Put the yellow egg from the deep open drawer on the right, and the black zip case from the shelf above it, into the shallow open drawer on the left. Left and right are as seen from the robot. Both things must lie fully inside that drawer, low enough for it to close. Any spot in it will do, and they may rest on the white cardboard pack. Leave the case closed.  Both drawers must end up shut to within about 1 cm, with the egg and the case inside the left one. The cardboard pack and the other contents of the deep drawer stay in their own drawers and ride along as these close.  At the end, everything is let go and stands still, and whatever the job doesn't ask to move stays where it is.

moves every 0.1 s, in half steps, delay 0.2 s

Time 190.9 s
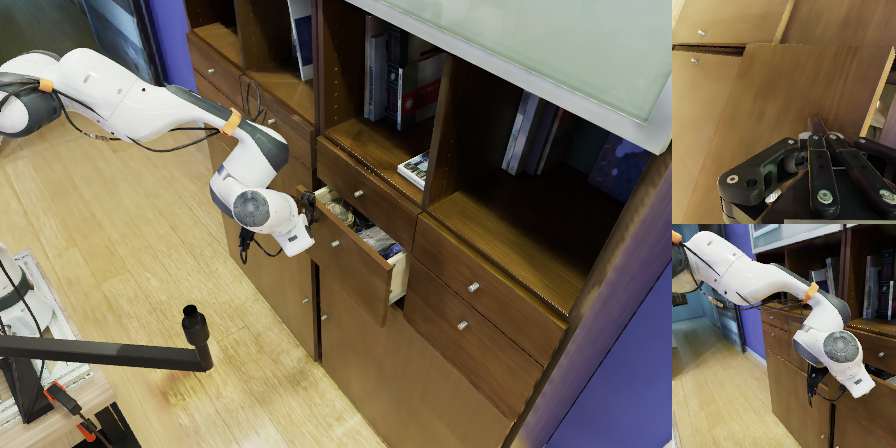C544 R492720482530570565528428564000e370615450

R544508530497502506500
R535508523497502506500
R530506518497502506500
R519506509497502506500
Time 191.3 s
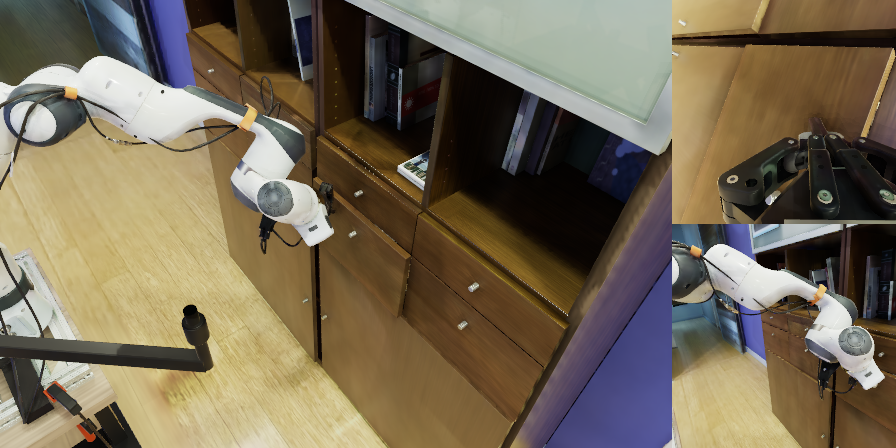C544 R501720490531569566527428563000e376622454

R510506501495502505500
R506504501495502505500
R506504501495502505500
R506502501495502505500
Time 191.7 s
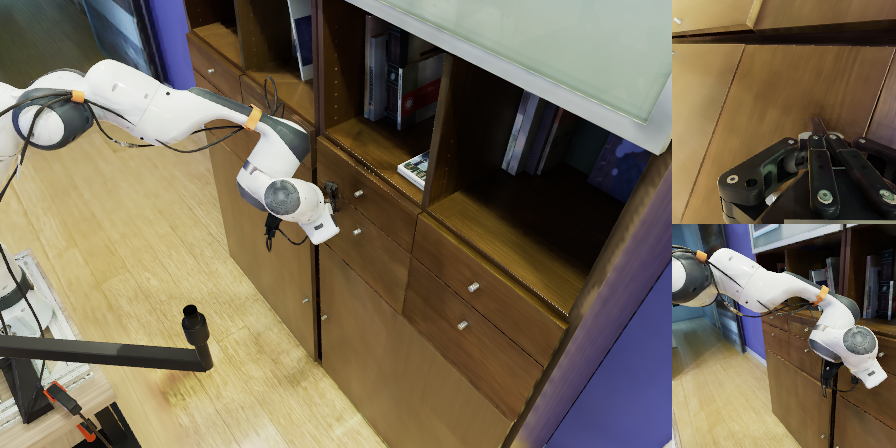C544 R503721491530569566528427563000e377624454

R506502503495502505500
R506502501495502505500
R506502501496502503500
R506502501496502503500
R506504501496502503500
R506502501496502503500
R506504501496502503500
R506502501496502503500
R493500489496502503500
R481498475496502503500
R469492462496502503500
R454484450496502503500
R441478440496500503500
R428472434496500503500
